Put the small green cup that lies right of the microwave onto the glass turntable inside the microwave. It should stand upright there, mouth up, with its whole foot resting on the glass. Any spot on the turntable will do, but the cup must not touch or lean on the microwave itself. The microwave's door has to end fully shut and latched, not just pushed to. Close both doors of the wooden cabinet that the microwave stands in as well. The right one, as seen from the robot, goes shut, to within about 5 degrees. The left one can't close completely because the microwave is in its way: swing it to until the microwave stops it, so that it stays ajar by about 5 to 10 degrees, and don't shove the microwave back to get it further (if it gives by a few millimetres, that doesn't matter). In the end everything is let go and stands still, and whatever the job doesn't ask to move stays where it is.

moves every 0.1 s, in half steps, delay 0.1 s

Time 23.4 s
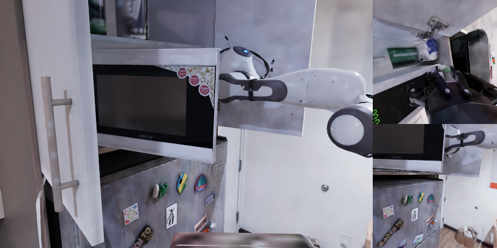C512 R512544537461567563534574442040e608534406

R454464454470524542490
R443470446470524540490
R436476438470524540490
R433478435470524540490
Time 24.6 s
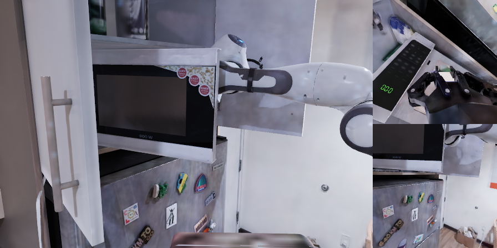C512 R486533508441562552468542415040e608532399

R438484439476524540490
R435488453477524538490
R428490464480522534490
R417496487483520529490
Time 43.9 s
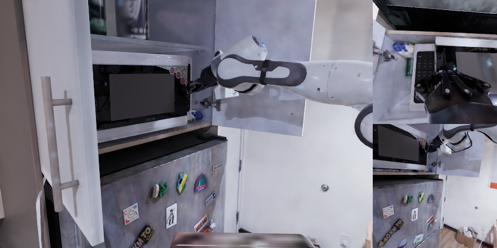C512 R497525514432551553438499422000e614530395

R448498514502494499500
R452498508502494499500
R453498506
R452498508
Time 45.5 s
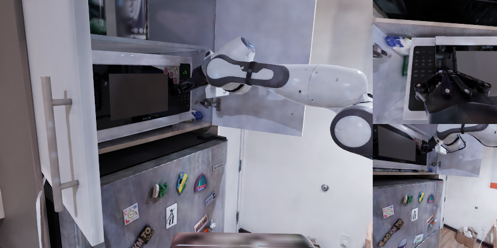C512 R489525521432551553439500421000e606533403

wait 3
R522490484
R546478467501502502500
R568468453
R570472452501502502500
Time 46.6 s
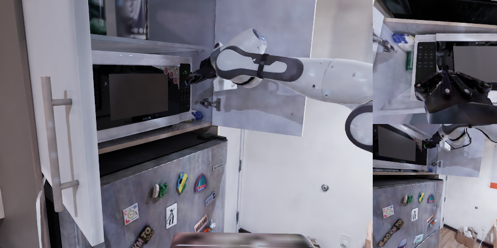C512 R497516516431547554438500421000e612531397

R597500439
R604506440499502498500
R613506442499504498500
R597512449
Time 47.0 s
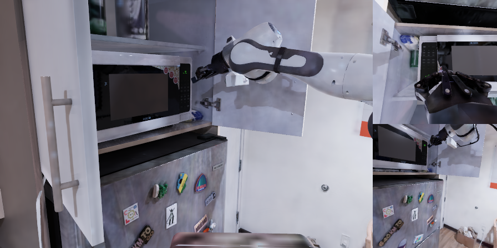C512 R507511511430546555438500422000e620529390

R601514450
R606516452499502498500
R617518453
R599522457497502497500
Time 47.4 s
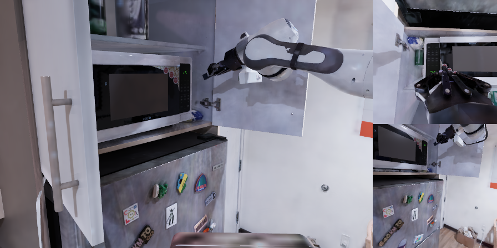C512 R518508508431544557436500423000e627528384

R602522454497502497500
R604522453497504497500
R613520454
R599524457
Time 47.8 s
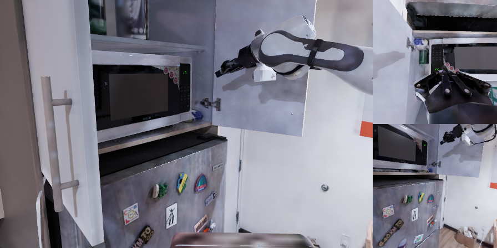C512 R530505505431543559435500424000e634529378

R601524456497502497500
R603524456
R612524457497502497500
R596526458
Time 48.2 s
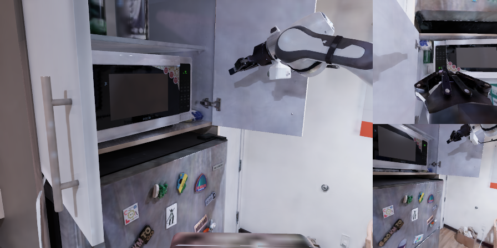C512 R542503503432542560433500425000e639530373

R597526456497502497500
R599526455497502499500
R606524457
R589528458
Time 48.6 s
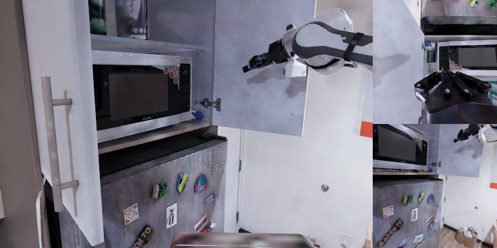C512 R555501502433541562432500427000e645532368

R591528458497502497500
R593526457
R602526458499502496500
R588528461
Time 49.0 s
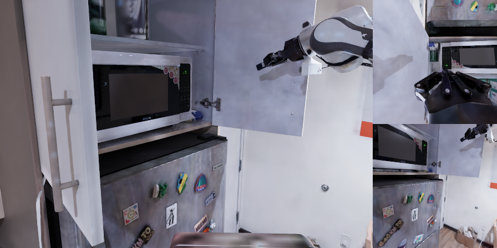C512 R567499499434540563431500427000e649534364

R589528458497502499500
R591530458
R600528459497504497500
R584530462
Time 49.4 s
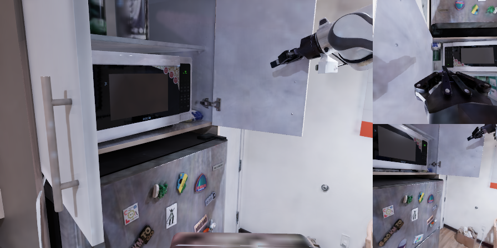C512 R579497497434539564430500428000e653536360

R585530460
R588530461499502496500
R597528462
R583530465499504496500
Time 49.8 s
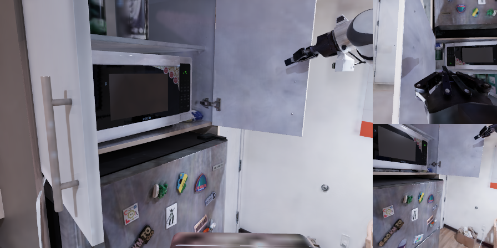C512 R591495495434537566429500429000e657539356

R585528464496504495500
R587526463496504495500
R592526466496504495500
R581524470498504494500
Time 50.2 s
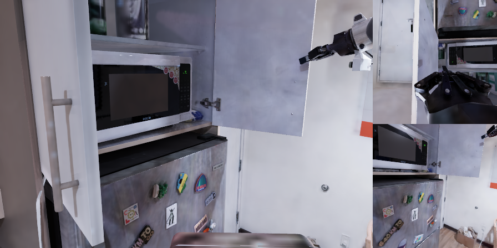C512 R603493493435536567428499431000e660541353

R574524470498504494500
R562526472495502493500
R557526474495502493500
R551526476495502493500
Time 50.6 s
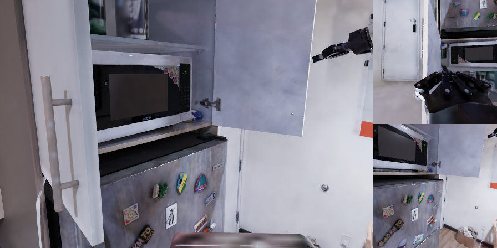C512 R613492491436535568427499431000e662543351

R543528479495502493500
R537530479495502493500
R533530478495502493500
R531530479495502493500
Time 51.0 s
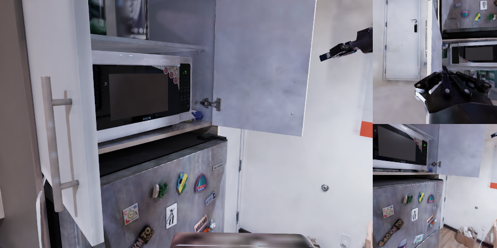C512 R618491490436535569427500432000e663544351

R531532479495502493500
R531532479496502495500
R525532481496502495500
R519534481494502494500
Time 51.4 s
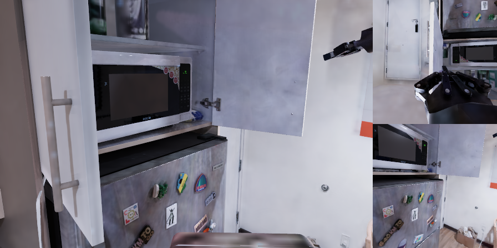C512 R621491490436534569426500432000e663544351

R514534480494500494500
R510534482494500494500
R511534483494502494500
R511534483495502493500
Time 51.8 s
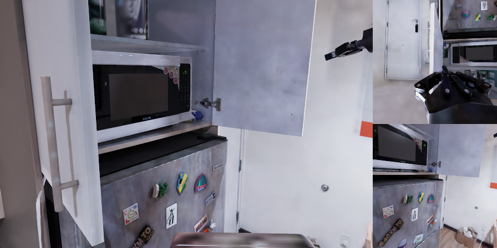C512 R622491489436535569426500432000e663544350

R509530484496502495500
R504524486
R499518490
R495510493
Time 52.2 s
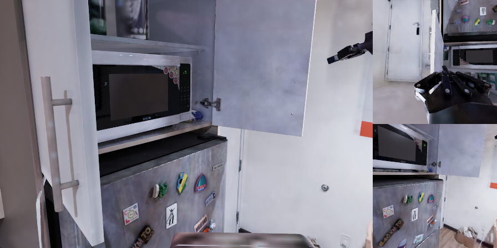C512 R624494488438537569426501433000e664545349

R494504496
R496498499
R497496503
R499494504
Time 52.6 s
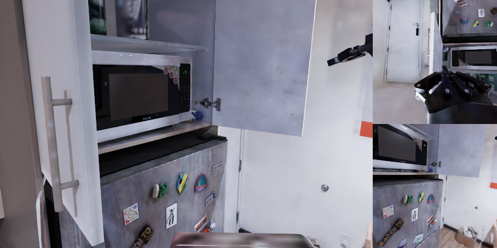C512 R623495486438538568426501432000e664546348

R500494506
R502496506
R502496506
R502496506
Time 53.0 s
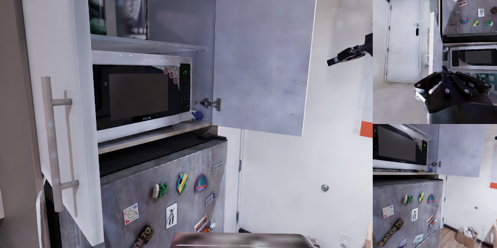C512 R623495486438538568426500432000e664546348

R502496506
R502496506
R499498504
R499498504
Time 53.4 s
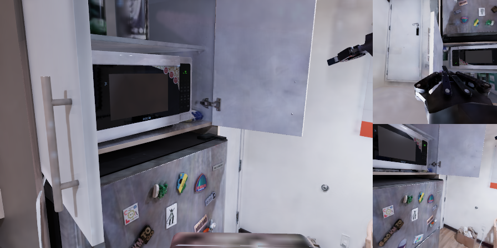C512 R623495487438537569426500433000e664546348

R499498504
R511496530500496500500
R522494558500494500500
R529490570500492500500
R529486583502486499500
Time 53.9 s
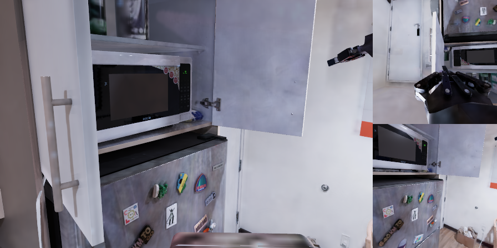C512 R625496490438538569425499434000e664545351

R527482588502482499500
R521480579502482499500
R518478581502480499500
R516476581503480497500
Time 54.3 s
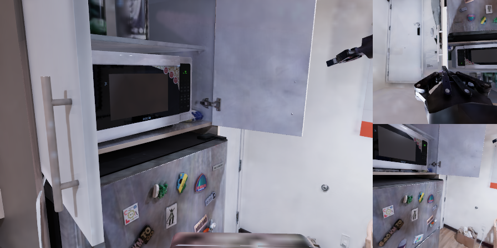C512 R631496504436538567427498432000e666542362

R508476559503482497500
R490476556503484497500
R470476555503486497500
R450478556503488497500
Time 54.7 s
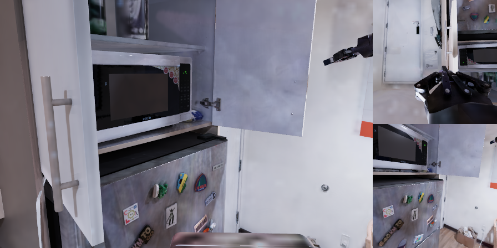C512 R633494514434538565430498429000e665539373

R433480557503488497500
R430482548503490497500
R435482539504492499500
R452482519504494501500
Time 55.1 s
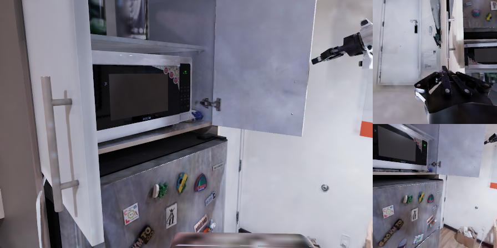C512 R624493522433539563432499427000e661536381

R465484502504494501500
R475486488503494503500
R478486478504494505500
R478488474504496505500
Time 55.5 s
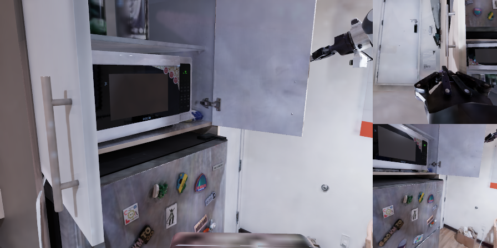C512 R618492523433540563432501427000e658535383

R477494470502496506500
R473500459499494504500
R465502449499494504500
R452502436499494504500
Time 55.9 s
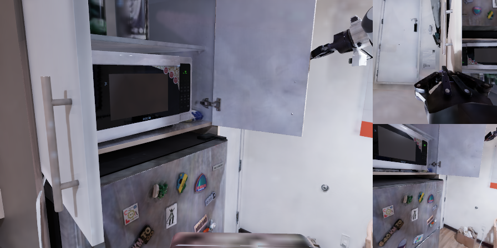C512 R616491521433539563432501427000e657535380

R442504425499494504500
R430504414499492504500
R420504409501492504500
R422506417501492504500
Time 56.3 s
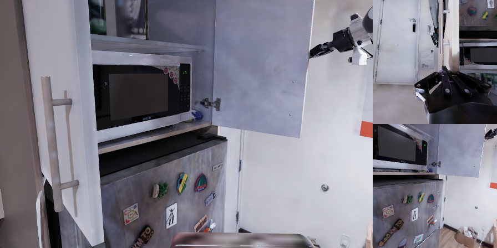C512 R610490512433539563432501427000e658535374

R420508418501492504500
R420512418499494504500
R429512423499494504500
R425514424
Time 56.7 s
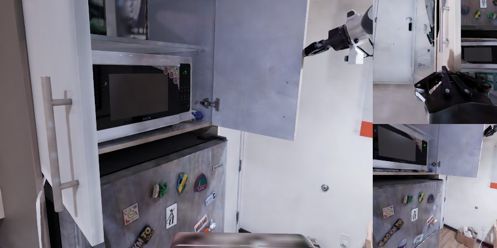C512 R600489502431538562433501425000e660537367

R423514425
R424514427
R421514430
R419514433
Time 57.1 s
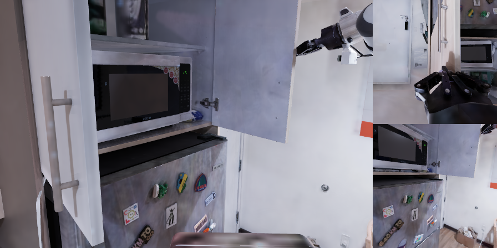C512 R589489492430537561434500425000e660539361

R418514435500496500500
R440512449
R439512453
R435510455
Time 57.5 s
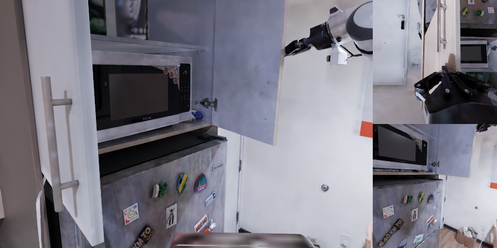C512 R577490485429538560435500424000e658539358

R425508450
R438508456
R433508460
R429506466
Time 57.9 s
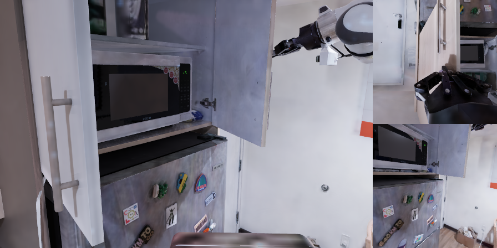C512 R566490480429538560436500423000e657538357

R419504467
R434504474
R427504479
R424504482500498500500
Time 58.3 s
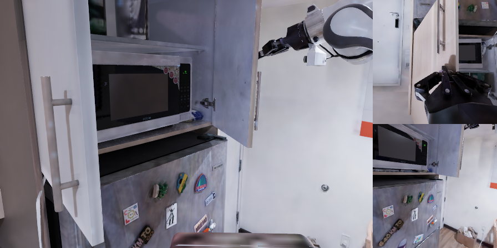C512 R555491475429537559436500423000e654537356

R414502483
R430500486
R425498492
R420494496
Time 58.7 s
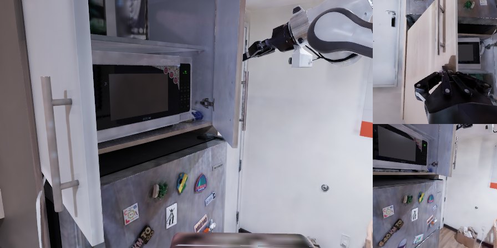C512 R543492473428538558437500422000e650536358

R411490499
R426488500
R422488506
R419486509
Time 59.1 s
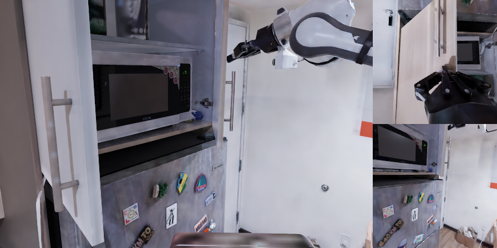C512 R532493473428538558437500422000e645533360

R409484513
R426484511
R421484517
R418484520
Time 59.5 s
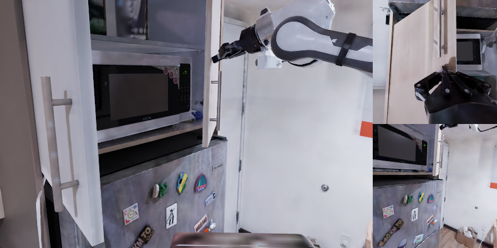C512 R520493474428538558437500422000e639531365

R409482525
R425482522
R421482528
R418482533
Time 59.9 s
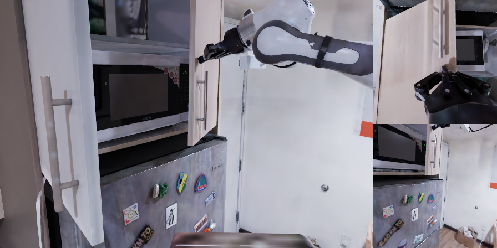C512 R509494477428538558437500423000e632529371

R411480535501498502500
R428480529
R423480535
R421478540
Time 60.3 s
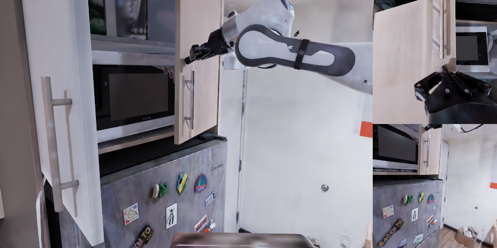C512 R498494481428538558437500422000e624528378

R419476541
R435476533
R441478531
R450478528
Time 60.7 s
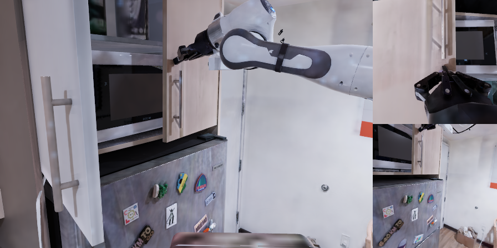C512 R489494486428538558437500422000e617529386

R455478524
R462478519
R467480516
R474482511
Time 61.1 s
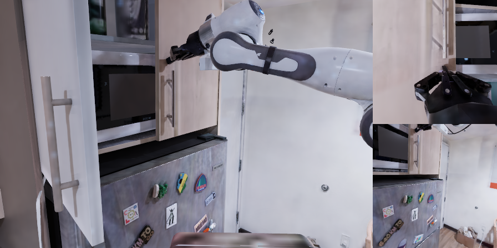C512 R483493491428537558437500422000e611530392

R477484508
R482486504
R484486501
R484486501
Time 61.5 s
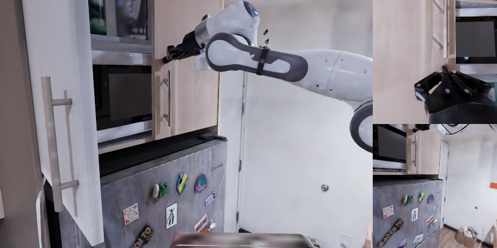C512 R480493493428536559437499422000e608531396

R484488501
R487488498
R490488495
R491490493
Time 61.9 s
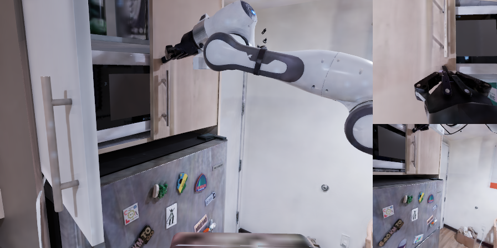C512 R478493495428537559437499422000e607532397

R491490493
R491490493
R491490493
R491490493
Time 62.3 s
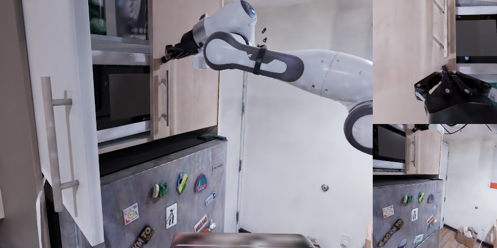C512 R478492494428537559437500422000e607532398

R492494494
R494496496
R495500498
hold
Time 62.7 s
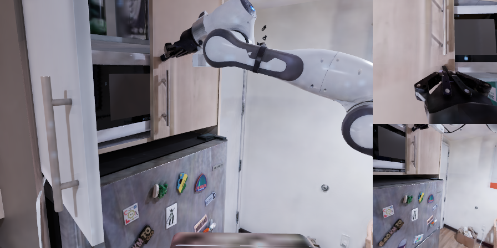C512 R478491494428538558437500422000e606532398

R497502499
R498504501
R498504501
R498504501
R498504501
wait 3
R510502473
R523502445500498500500
R537502419
R546502425
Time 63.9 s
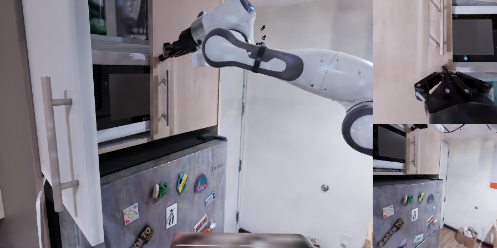C512 R476491491427537557438500421000e606532397

R563502414500500500500
R572506409
R578510401
R571514418
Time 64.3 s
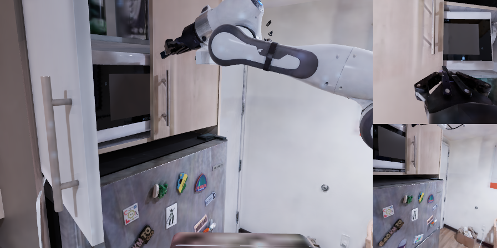C512 R480489481426537556439500420000e612530390

R570518414497500499500
R569520412
R568522404498500501500
R562520421
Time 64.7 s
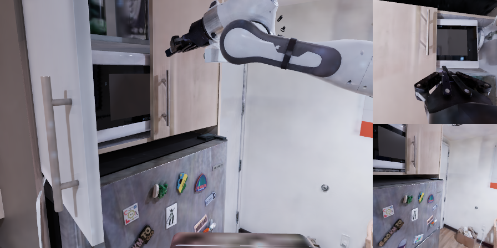C512 R484488469426537555440501420000e619528382

R560522416499500503500
R556522413501500504500
R553524403
R547524422
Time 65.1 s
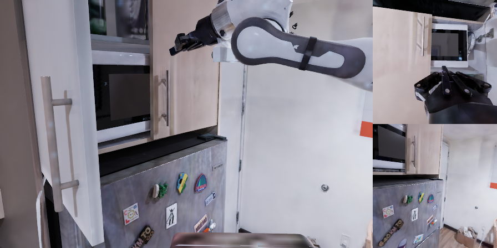C512 R488488457424536555442501419000e625528374

R544524419499500504500
R541524416502500506500
R535526407503500508500
R534526422503500508500
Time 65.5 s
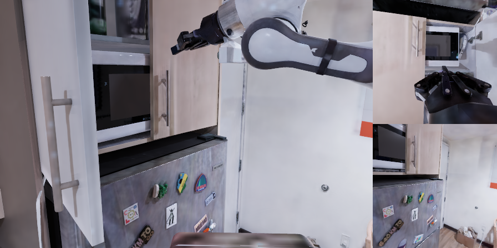C512 R490488445423534553443501418000e631529368

R534528420503502508500
R532528421503502508500
R529528412503500508500
R530526428502502506500
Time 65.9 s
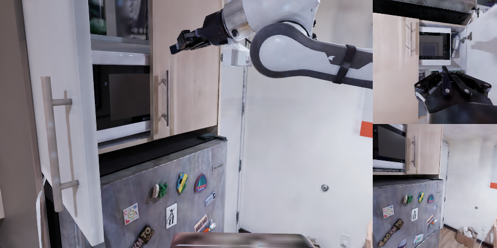C512 R490488432420530552445500416000e635531362

R529526426505502507500
R529526424505502507500
R526528417505502509500
R528528433505504507500
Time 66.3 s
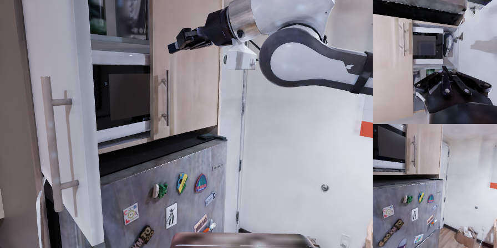C512 R489489419418527550448499415000e638533357

R528528433505504507500
R528528433506504506500
R525528426507504508500
R526528442506506506500
